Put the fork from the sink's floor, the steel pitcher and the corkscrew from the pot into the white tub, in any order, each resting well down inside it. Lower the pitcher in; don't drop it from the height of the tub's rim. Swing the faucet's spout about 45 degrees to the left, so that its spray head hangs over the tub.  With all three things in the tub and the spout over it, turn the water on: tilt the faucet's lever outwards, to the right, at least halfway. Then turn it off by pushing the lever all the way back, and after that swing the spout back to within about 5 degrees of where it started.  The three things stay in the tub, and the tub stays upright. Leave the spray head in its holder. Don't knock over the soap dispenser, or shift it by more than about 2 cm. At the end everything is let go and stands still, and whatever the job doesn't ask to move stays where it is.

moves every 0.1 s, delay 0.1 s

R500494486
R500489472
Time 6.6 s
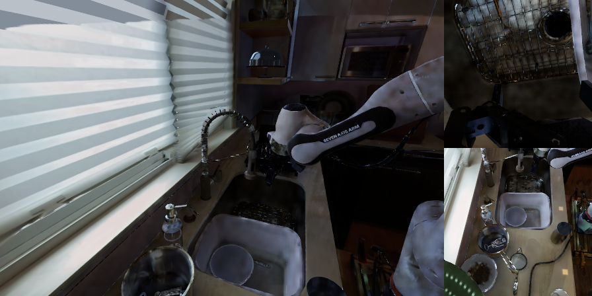C522 R557612434496596529442522421088e637510334

R500485465
R502481456
R505478451
R506477448
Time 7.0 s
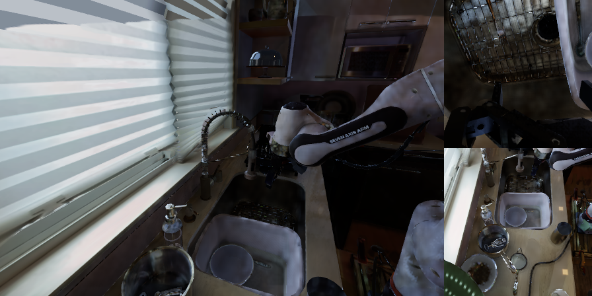C522 R555609426497596529443522421088e641511330

R507482459
R507484458499501501500
R507486456498501501500
R506486451497500501500
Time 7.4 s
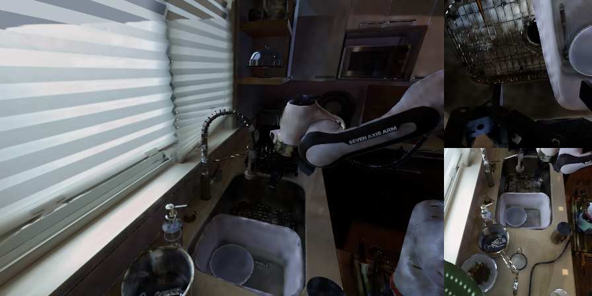C522 R555604414496595529444523420088e649513323

R505488460
R506488458497500501495
R506489456496500500495
R505490450495499500500
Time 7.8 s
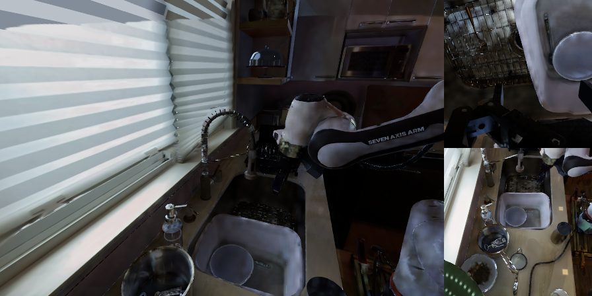C522 R555601403496596527445520419085e655516319

R505491460497500500500
R505492459496499501494
R506494457495499501494
R505494451494498500495
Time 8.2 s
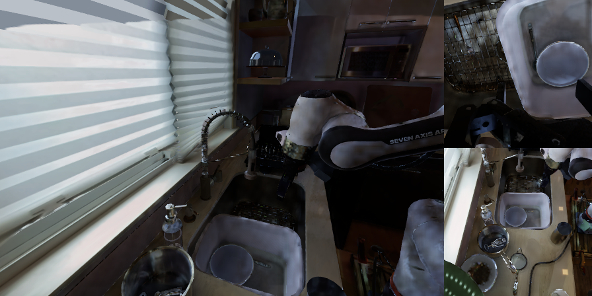C522 R555599391495597523447517417079e661518316

R505495461496499500500
R505496459495498500493
R505497456494498500493
R505497451493497500494
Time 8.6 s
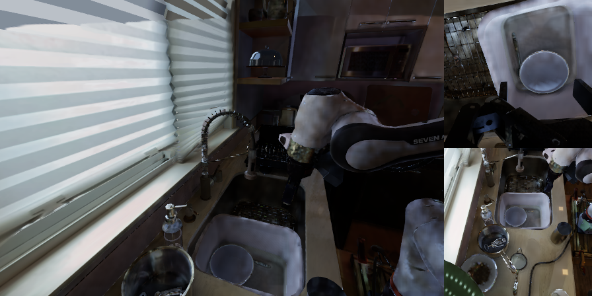C522 R555598379495598518450513415073e666521315

R504497461494498500500
R505497460494498501494
R505497457494498500493
R505497451493498500495
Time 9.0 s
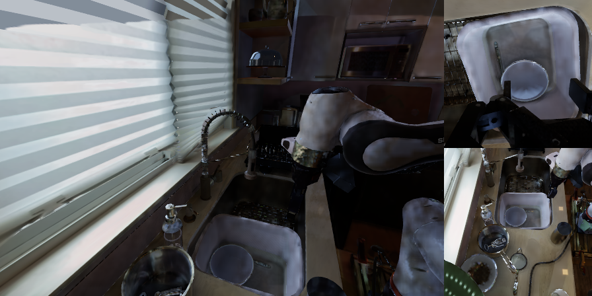C522 R555598367494599511453507412066e670523316

R505497461495499500500
R505497461494498500494
R505497458494498500493
R505497452493497500495
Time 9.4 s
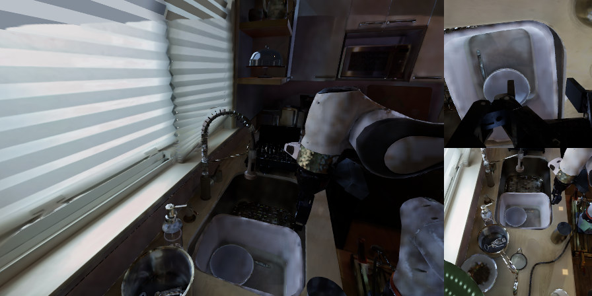C522 R555597355494600505456502410060e674525317

R504497462494498500500
R505497461494498500494
R505497459494499500494
R505498457494498499500
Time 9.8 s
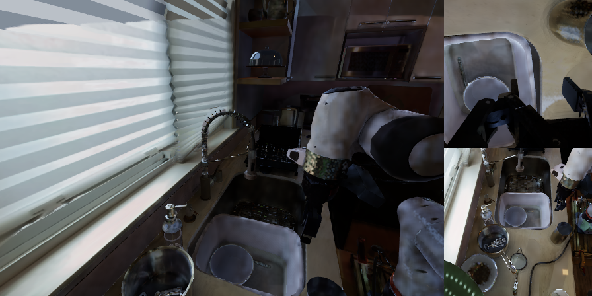C522 R555597343494600498460496408053e676526320

R505498462495499499500
R505498467495499499495
R505497473496499500495
R504497477496500500500
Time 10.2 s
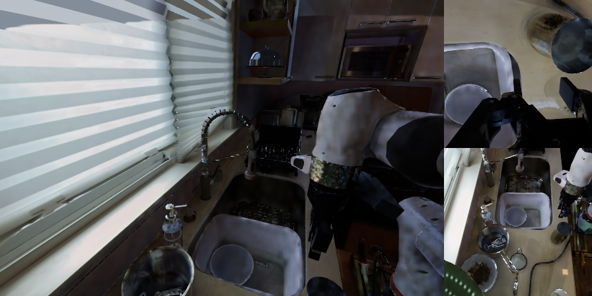C522 R555597332494600493463491408047e678526321

R505497480497500499500
R505497483
R505497485498501499500
R504497485498501499500
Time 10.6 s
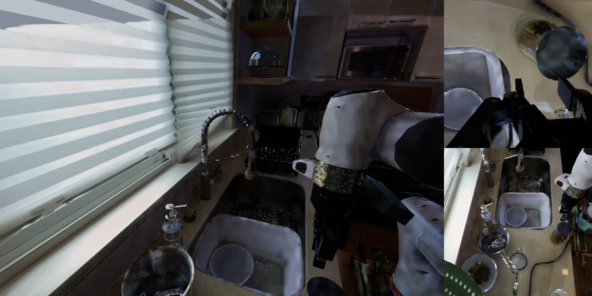C522 R555597327494599490465489407046e678526323

R504497486498501500500
R504497486498500500500
R504497489
R504497492
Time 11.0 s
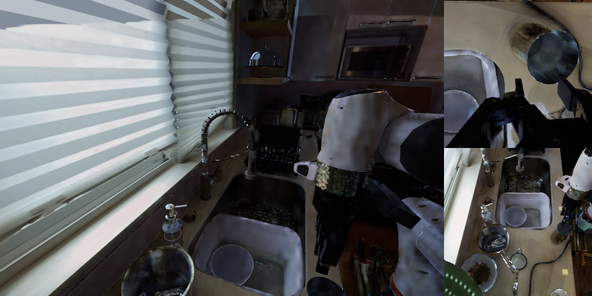C522 R555597324494599488465487407046e678526323

R504497494
R504497495
R503497496
R503498498
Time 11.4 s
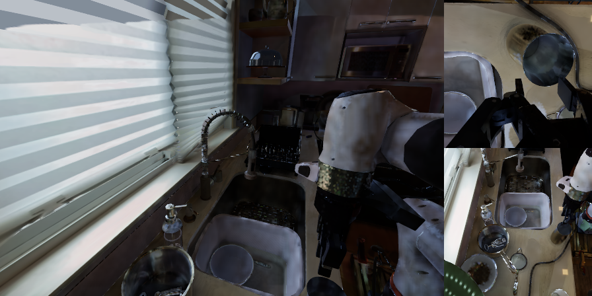C522 R555596323494599487465486407046e679527323

hold
hold
hold
hold
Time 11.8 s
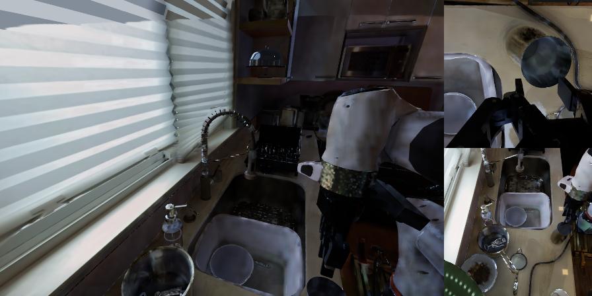C522 R556596322494599488465486407046e680527323

hold
R505514504
R511526506
R512528507
R508530505
R503527503
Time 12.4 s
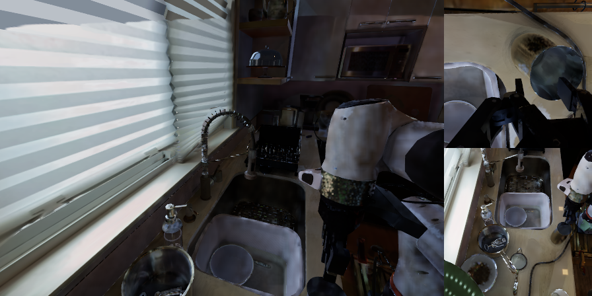C522 R559602323497599487463487408046e681528323

R500525502500499503500
R498519501500498503500
R497516500500497503500
R496514499500497503500
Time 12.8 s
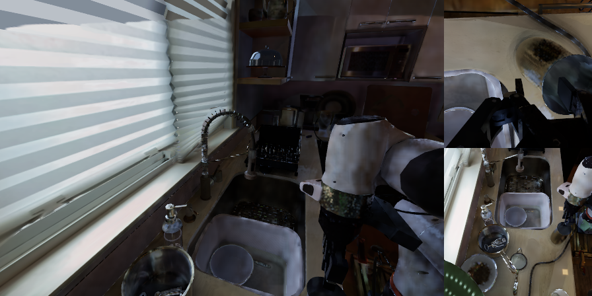C522 R561608324497599487462487409046e682529323

R496513498500497503500
R495512498500497503500
R495511498500497502500
R495511498500497502500
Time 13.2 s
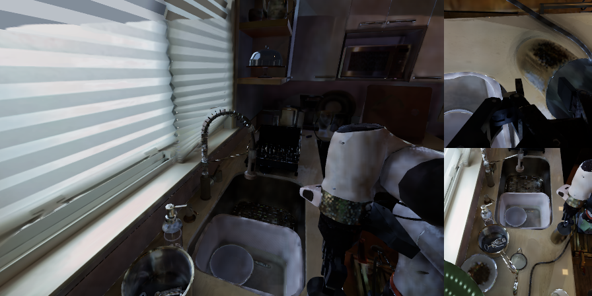C522 R561612323496599487462487409046e682529323

R495511499500497502500
R494509499500497502500
R494506499500497502500e496497497
R494504499500496502500e496497497
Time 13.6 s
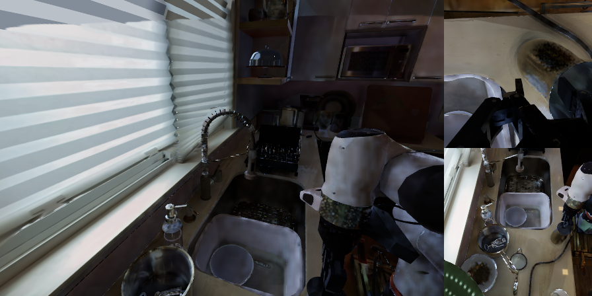C522 R561614323496599487461487409046e682529323

R494503500500496502500
R494503502500497502500
R494502503500497502500
R495502503
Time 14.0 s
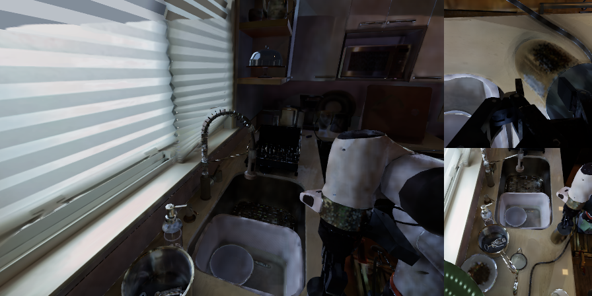C522 R560614322495599487463486408046e682529323

R497502502
R498501501
hold
hold
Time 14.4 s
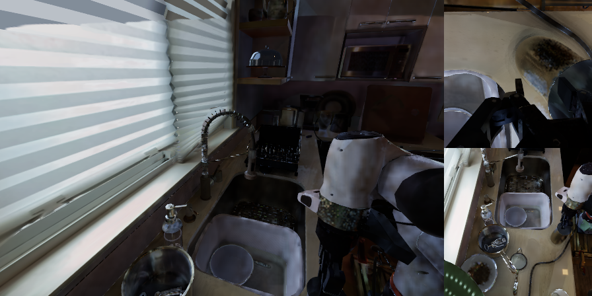C522 R559615323495599487465486408046e681529322

hold
hold
R500499500500500500460
R500499500500500500460
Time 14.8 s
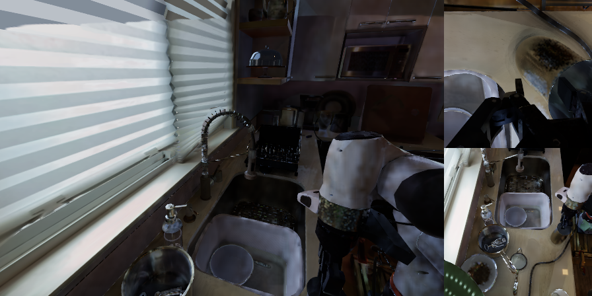C522 R559615323495599487465486407044e681528322

R500499500500500500460
R500499500500500500467
R500499500500500500477
R500499500500500500486
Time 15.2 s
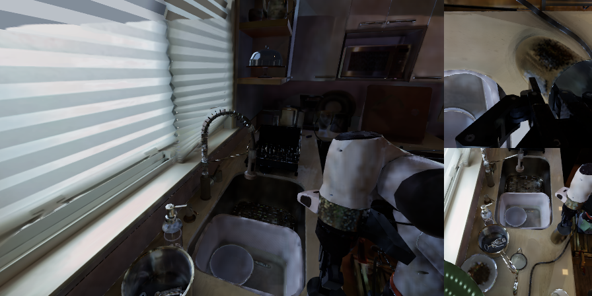C522 R559615323495599487465486407010e681528322

R500499500500500500495
R500499500500500500495
R500499500500500500495
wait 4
R501487502
R501475504
R501463506
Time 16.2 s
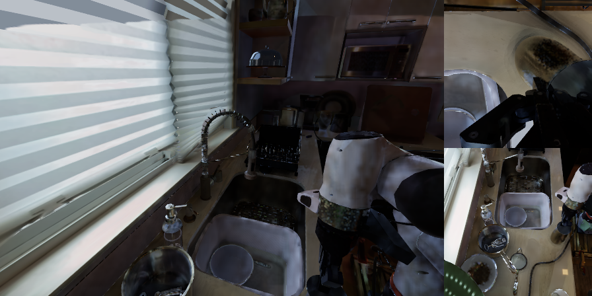C522 R559615323495599487465486408005e681529322

R502456508
R503465508
R503478507
R504489505
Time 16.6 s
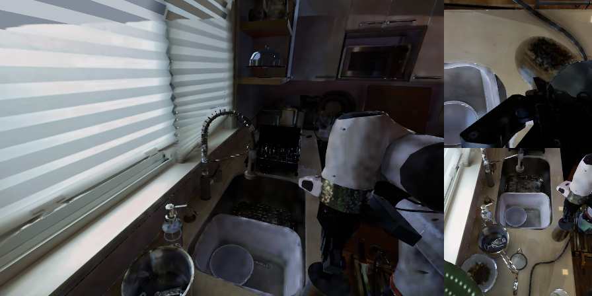C522 R559605324494599486465485408005e682530321

R504495505
R504496505
R504495505
R503495503
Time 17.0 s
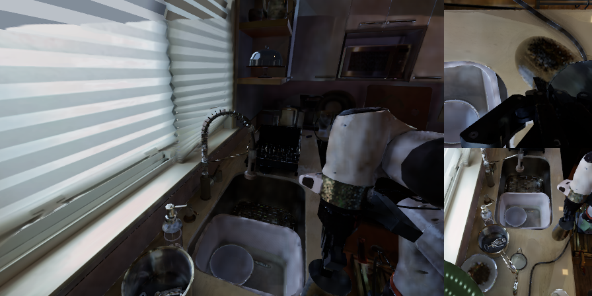C522 R559604325494599487465485408005e682530321

R502496502
R501497500
hold
hold
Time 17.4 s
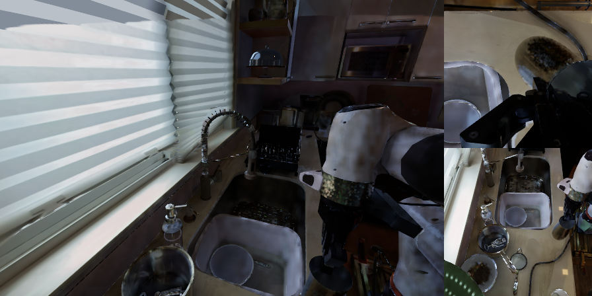C522 R560603325495599487465486408005e682530321

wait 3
R496502514
R492503528
R491503532
R487505539
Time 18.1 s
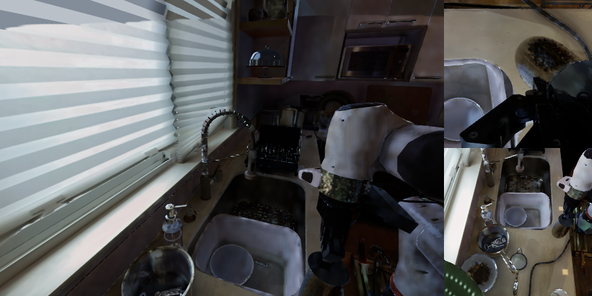C522 R560603329495599487465486407005e682530321

R483505543
R480506546
R479506548
R479506548
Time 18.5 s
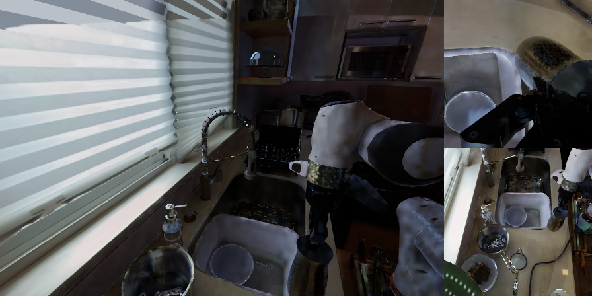C522 R558603342494599487464486408005e677526321

R479506548
R479509548
R479511548
R479513547
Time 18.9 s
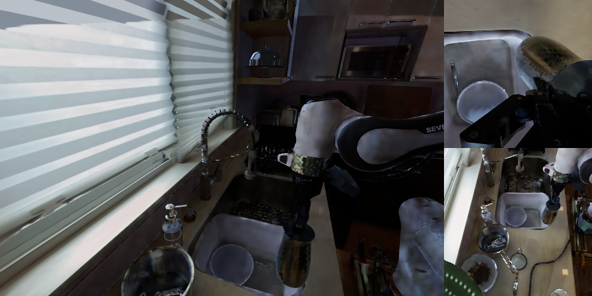C522 R554605356494599487464486408005e669521323

R480522543
R481530539
R483536535
R486543526
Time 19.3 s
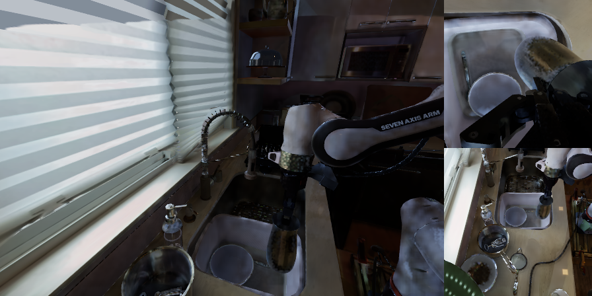C522 R550610368494599487464485408005e659516326

R488548518
R491551512
R494555506
R497556502
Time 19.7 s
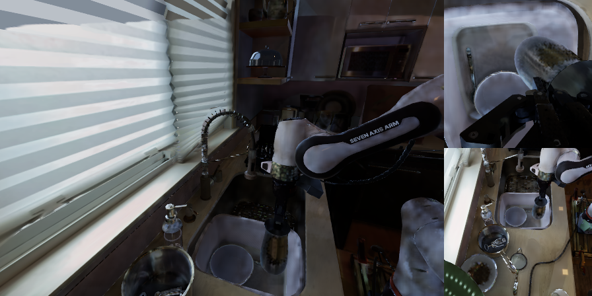C522 R548622375495599487464486408005e649512331

R498556499
R498556497
R497556495
R497556494
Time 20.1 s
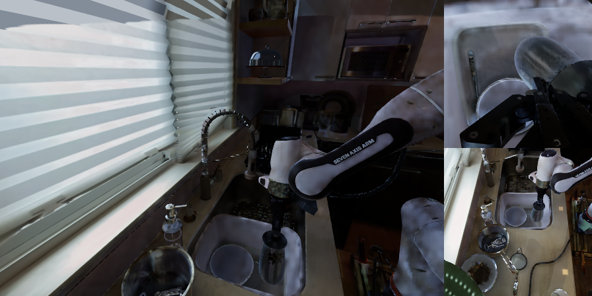C522 R548637376496599488464487407005e640510335

R497556494
R498555495
R498550496
R499542497
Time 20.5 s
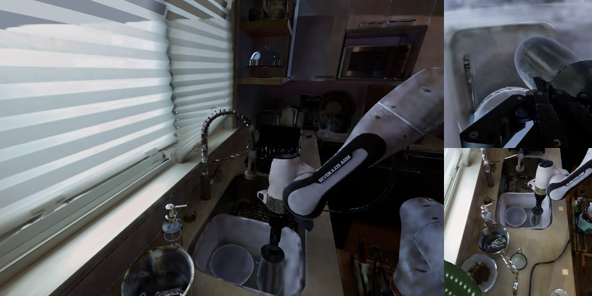C522 R547651375496599487465486407005e628510340

R500536497
R500530497
R500525497
R500521498
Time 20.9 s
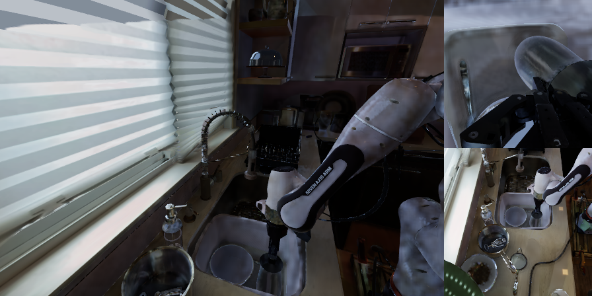C522 R547661375496599486465486407005e618511344

R499518498
R499516499
R499515499
R499514499
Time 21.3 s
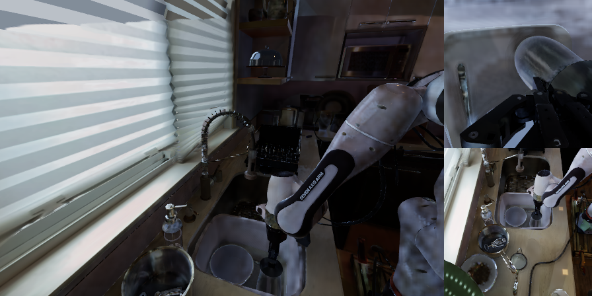C522 R547665375496599486465486407005e614512345

R499514499
R499511499
R499509499
R499507499
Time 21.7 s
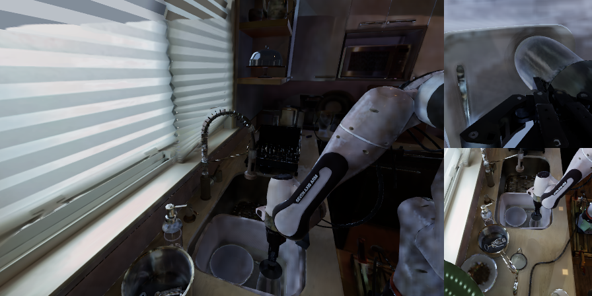C522 R547667375496599486465485407005e611513346

R499505498
R500504498501501501529
R500504498501501501529
R501504498501501501527
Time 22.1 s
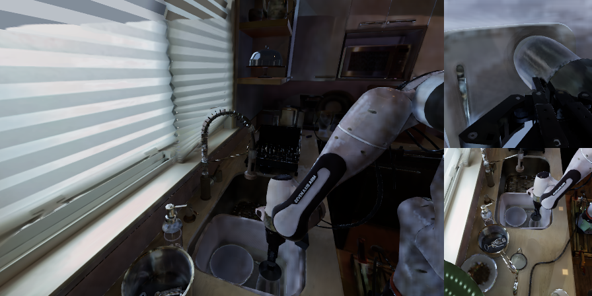C522 R546668375495599486465485408012e610513346

R503505498501500500518
R505505498501500499509
R505504498
R503502499
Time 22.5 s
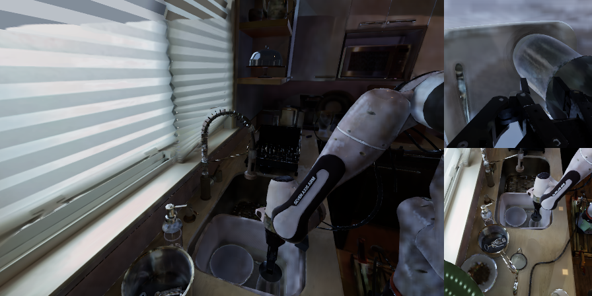C522 R546669375495599487465486408034e609513346

hold
hold
hold
hold
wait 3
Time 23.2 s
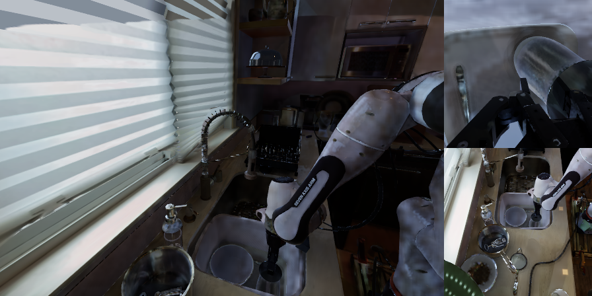C522 R547669375495599487465486407034e609514346

hold
hold
R500479501
R499460503
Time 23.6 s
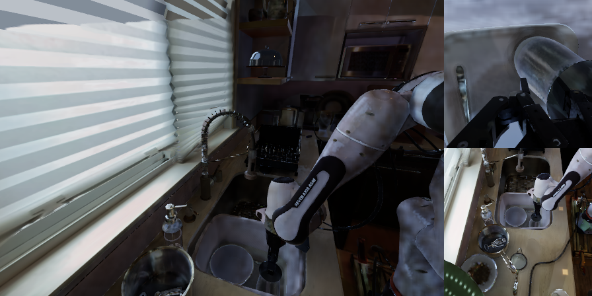C522 R547669375496599488465487407034e610513345

R496439502
R493423502498500501500
R483419497499498502500
R475421491500495501500
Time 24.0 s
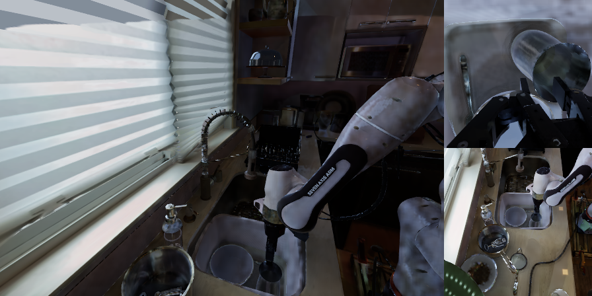C522 R544655375496599489465488407034e621511342

R463434482501493500507
R454446476502491498507
R453460476502491497509
R454471477502491497500
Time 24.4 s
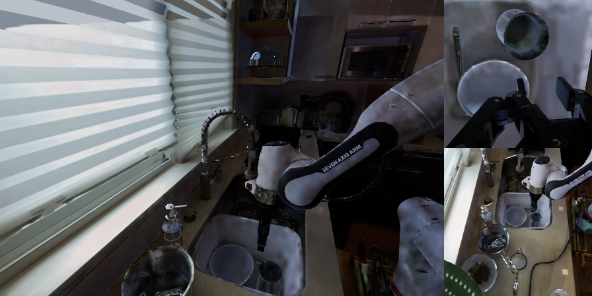C522 R533635371494599491472490405042e632510338

R457477481502492496500
R469487488501494496500
R469488489500494496500
R466487488500494496500
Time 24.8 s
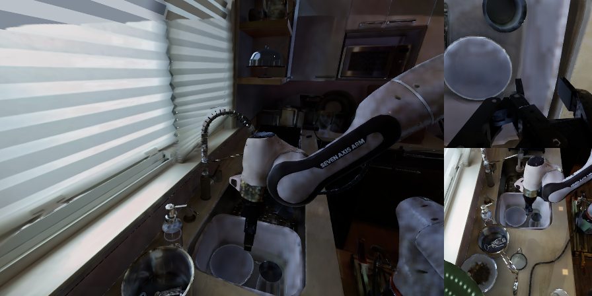C522 R522627364494600494479493402045e629510337

R461483485501493496500
R468486487501494496500
R466485486501494496508
R465485485501494496508
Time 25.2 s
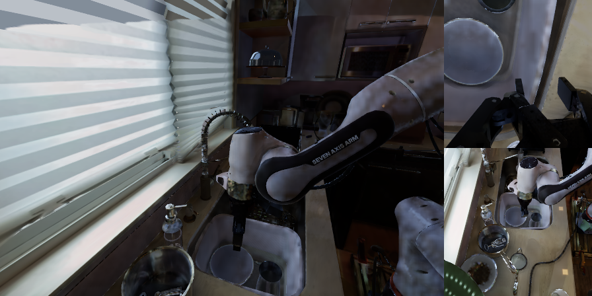C522 R513622360495600496485495401047e623510338

R460482484501493496505
R468487487501495496500
R466488486501494496500
R463489485501494496500
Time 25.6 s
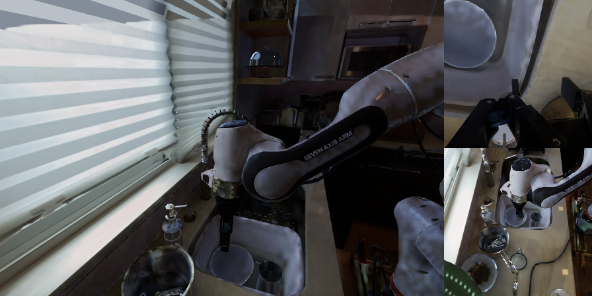C522 R504617356496600498491498400053e618511338

R458487482501493496500
R466490485500494496500
R463493484500494496506
R461495483500493496506
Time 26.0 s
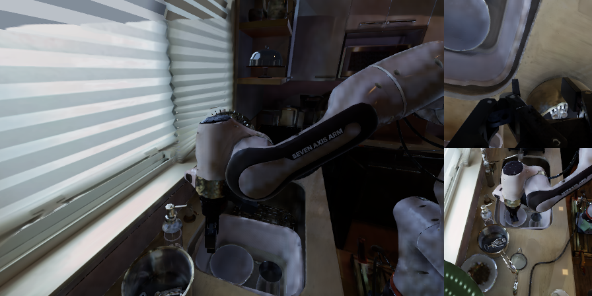C522 R495613352496600500496499400053e612512338

R456496480500492496500
R464498483500494496500
R462501482500493496500
R461503482499493496500
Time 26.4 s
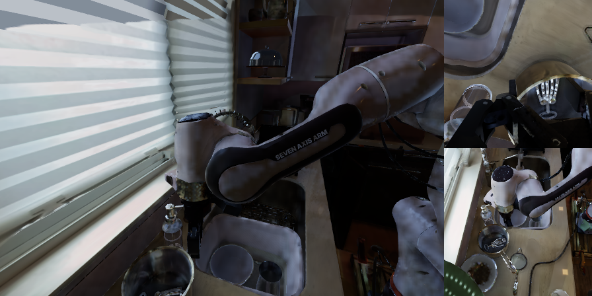C522 R484611346497600501503501400059e603515338

R460503481499493496500
R463504483499493496500
R467504485499494497500
R472505487499494497500
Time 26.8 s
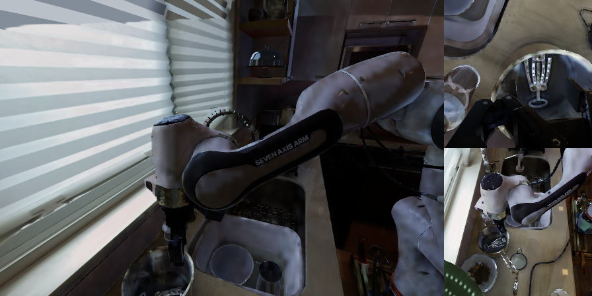C522 R475611341497600501507501400059e594519338

R476504489499495497500
R480503491499495497500
R483503492499495497500
R485503493499495497500
